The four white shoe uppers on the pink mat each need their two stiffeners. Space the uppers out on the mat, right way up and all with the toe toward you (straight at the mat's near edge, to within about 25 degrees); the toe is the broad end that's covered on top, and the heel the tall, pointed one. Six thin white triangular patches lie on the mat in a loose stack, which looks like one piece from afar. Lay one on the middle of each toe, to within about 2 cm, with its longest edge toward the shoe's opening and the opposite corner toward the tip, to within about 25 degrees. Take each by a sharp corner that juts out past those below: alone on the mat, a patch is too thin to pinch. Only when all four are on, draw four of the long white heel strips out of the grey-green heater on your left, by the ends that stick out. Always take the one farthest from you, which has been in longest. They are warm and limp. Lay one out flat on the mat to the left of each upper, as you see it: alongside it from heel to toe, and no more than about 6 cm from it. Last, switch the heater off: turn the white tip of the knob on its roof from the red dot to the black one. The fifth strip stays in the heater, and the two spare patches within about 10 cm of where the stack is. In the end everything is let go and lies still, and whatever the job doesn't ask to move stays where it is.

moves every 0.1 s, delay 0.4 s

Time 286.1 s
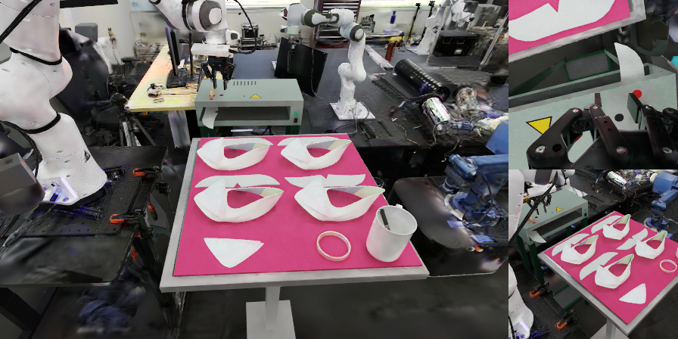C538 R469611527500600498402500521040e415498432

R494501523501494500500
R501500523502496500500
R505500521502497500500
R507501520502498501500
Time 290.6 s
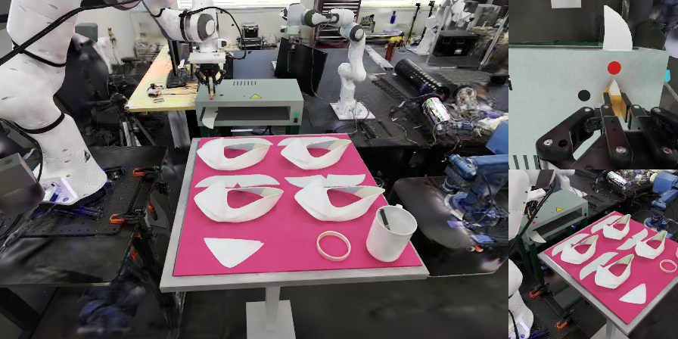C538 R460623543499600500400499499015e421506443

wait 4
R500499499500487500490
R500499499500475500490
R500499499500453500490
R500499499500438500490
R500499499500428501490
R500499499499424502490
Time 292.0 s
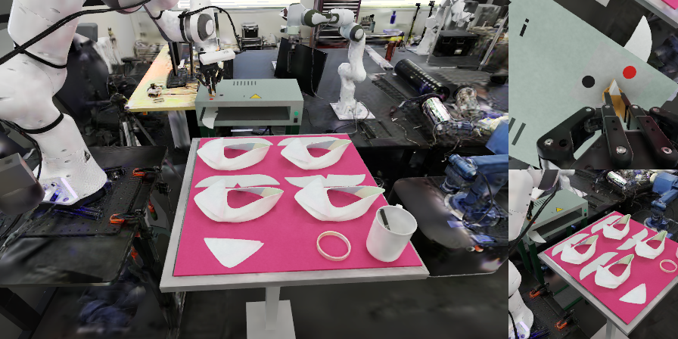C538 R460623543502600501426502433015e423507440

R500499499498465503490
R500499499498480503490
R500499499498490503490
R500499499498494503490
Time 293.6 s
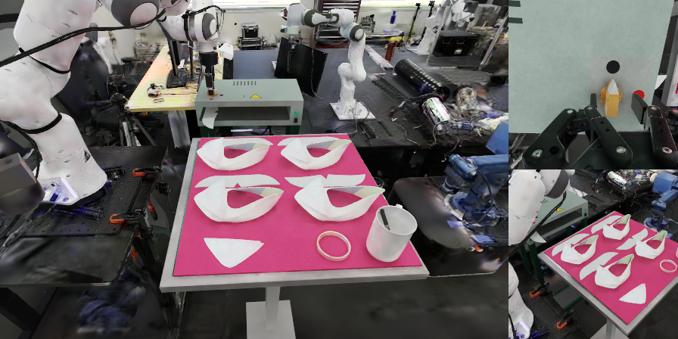C538 R459623543499600499504499400050e429512436

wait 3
R500490501500501500509
R500481501500501500509
R500465501500501500520
R500453498499500500514
R501444494498500499526
R501440491497499499517
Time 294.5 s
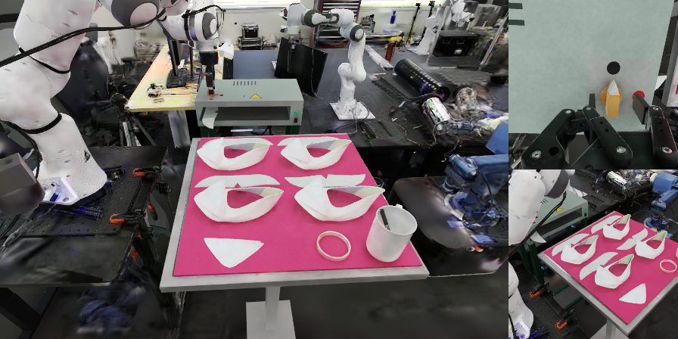C538 R460622544499600500504500400059e429512436

R501456489496499498515
R500473488496499498508
R499489489496499499500
R498496489496498500500
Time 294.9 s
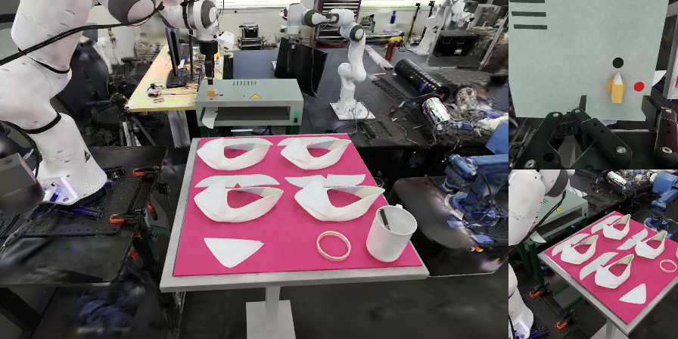C538 R460609546498600503502503400080e427509434

R499498489496498500500
R499498490497499500500
R500497492
R501497493
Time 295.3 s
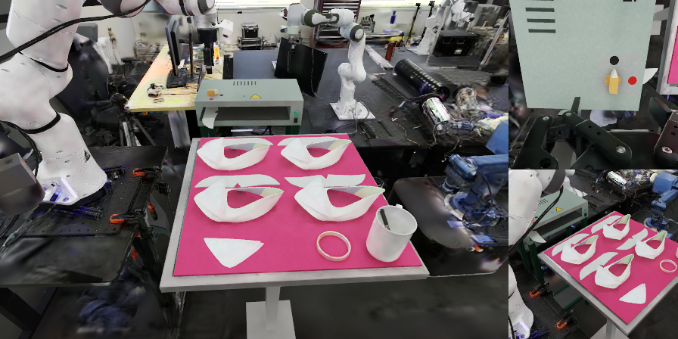C538 R460602546500600503502503400088e424506433

R501498495
R501499496
R500501498
R499502499
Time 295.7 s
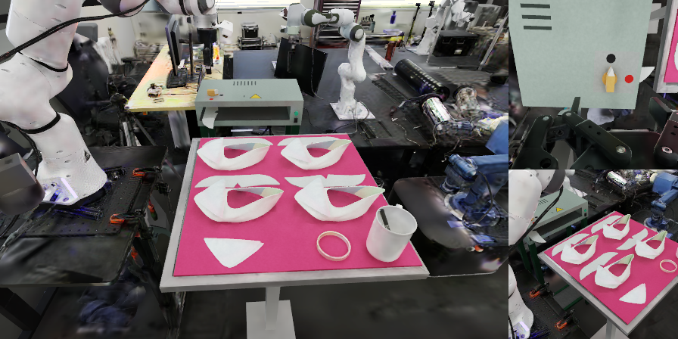C538 R460602544499600501503501400088e424505433

R499502500
R500502501
R500501502
R500501502
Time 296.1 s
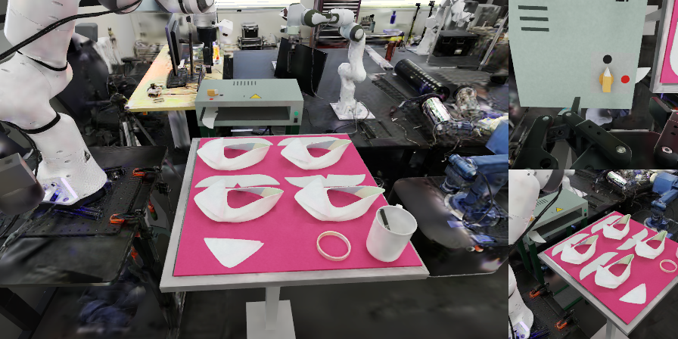C538 R460601543500600500503500400088e423504433

R500500503
R500500503
R500500503
R500500503
R500500503
R500500502
R500500502
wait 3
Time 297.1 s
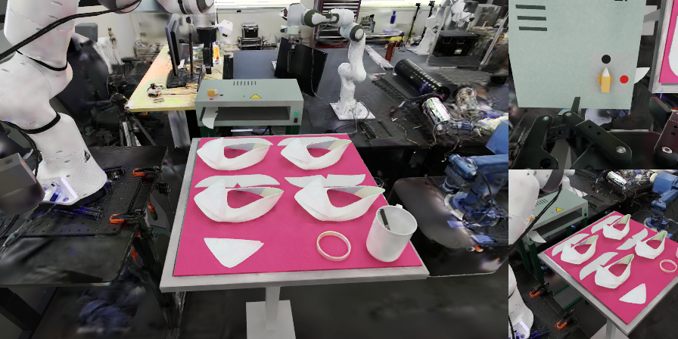C538 R460602543500600500503500400088e423504433

hold
hold
hold
hold
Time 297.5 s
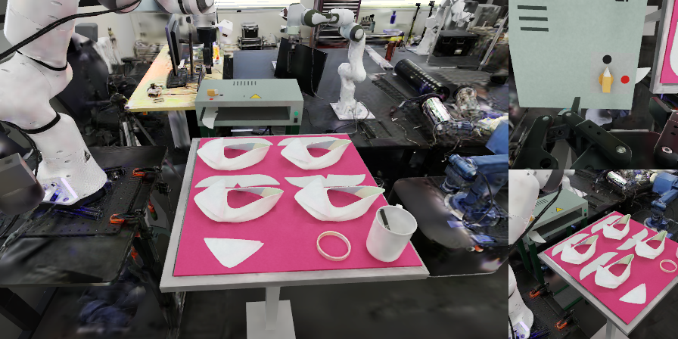C538 R460602543500600500503500400088e423504433

hold
hold
hold
hold
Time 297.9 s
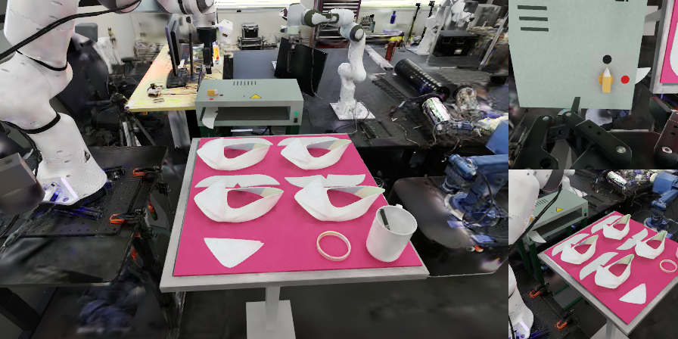C538 R460602543500600500503500400088e423504433

hold
hold
hold
hold
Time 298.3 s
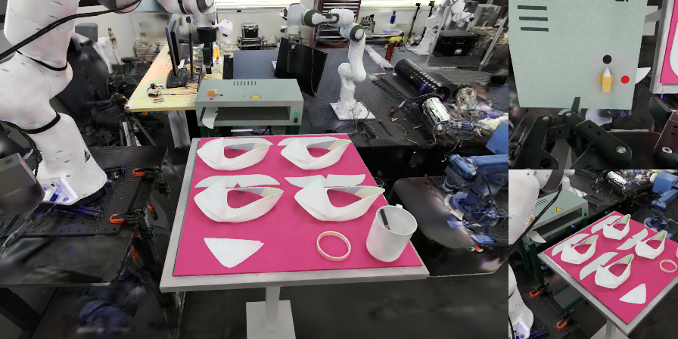C538 R460602543500600500503500400088e423504433

done
